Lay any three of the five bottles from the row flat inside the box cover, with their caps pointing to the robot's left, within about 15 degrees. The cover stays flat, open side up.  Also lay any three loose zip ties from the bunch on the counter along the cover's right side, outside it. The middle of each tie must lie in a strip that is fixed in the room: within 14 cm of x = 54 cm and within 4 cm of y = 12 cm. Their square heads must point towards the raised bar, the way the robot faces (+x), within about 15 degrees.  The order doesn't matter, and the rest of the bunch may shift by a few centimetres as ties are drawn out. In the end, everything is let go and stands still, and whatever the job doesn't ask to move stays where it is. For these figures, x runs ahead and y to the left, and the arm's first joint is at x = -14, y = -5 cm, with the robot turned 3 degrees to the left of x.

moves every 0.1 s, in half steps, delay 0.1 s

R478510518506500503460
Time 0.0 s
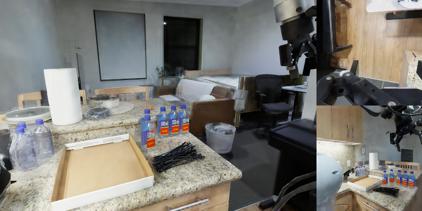C514 R613511384530595493411526462089e606449270

R456520537515500508460
R440526548519502510462
R429532554522502511473
R425534558523502513483
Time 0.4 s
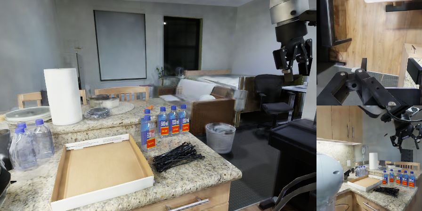C514 R608513389528596500411526463060e607449270

R422536562523504513493
R440528545517504511500
R439528546517504511500
R434528551520504512500
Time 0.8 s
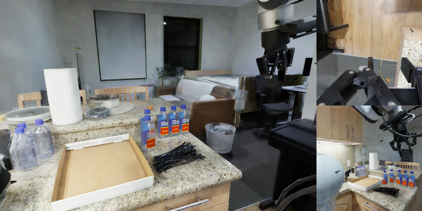C514 R599518397523597510409525466048e606448272

R425532558523504513500
R439526544517502511500
R439528546517502511500
R436528550520502512500
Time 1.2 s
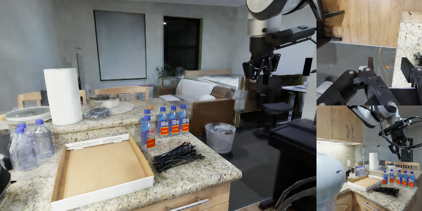C514 R590521404518596519408524468048e606448274

R426532557523504513500
R441528543517504511500
R438530545516504512500
R436528550518502513500
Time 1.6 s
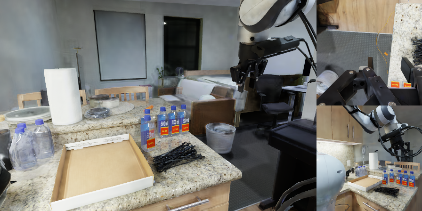C514 R581525411514595529407523471048e605447277

R427532559521502514500
R442526544516502509500
R441530547516502509500
R437528552519502510500
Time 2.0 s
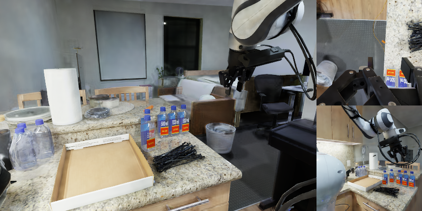C514 R573529418508592538406520473048e602446282

R431530562522502511500
R448526548518502508500
R448530551518504508500
R446528556521504509500
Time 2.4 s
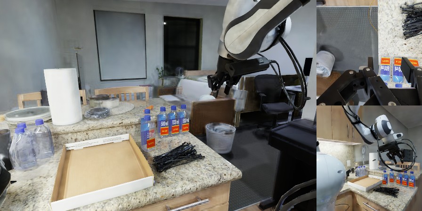C514 R563533425503589546405517475048e600445288

R438530562524504510500
R451528549517502507500
R449530552518502508500
R443526560519502510500
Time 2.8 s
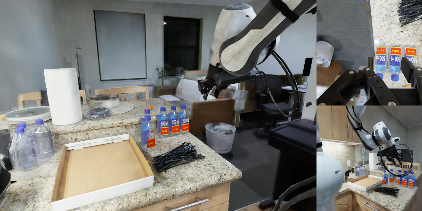C514 R555537431500583555404515477048e596445295

R436526571524502510500
R446522560516502509500
R442524565517502511500
R437524570520502512500
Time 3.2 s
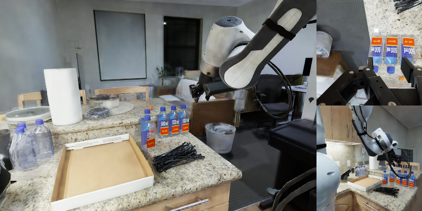C514 R547541438497578563403513479048e592445304

R428524577524502515500
R442522565516500514500
R437522570516500514500
R432522572519500515500
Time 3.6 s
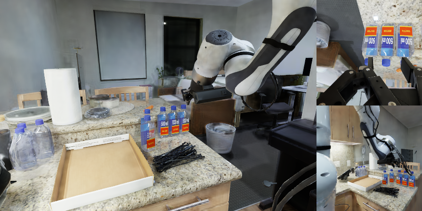C514 R539545445495571571402511481048e590447315

R422524578522500516500
R436520566518500513500
R433522570517502511500
R428522573522502511500
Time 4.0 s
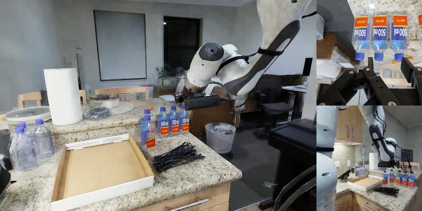C514 R531548452490564576402507481048e588451325

R424522574524502512500
R433518565520502512500
R439518560517502511500
R448514555516500509500
